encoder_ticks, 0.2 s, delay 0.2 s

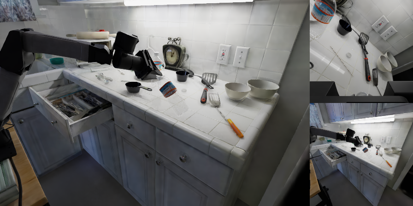R joints -33 124 112 -9 -31 -55, 560 -301 155, 95 -1 -32, 21 -72 66, 23. Camera 71 -776 388, 62 63 -47, 71 -70 0
1668,3464,3318,1947,1697,1417,23

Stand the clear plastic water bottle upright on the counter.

1684,3470,3434,1954,1836,1905,17
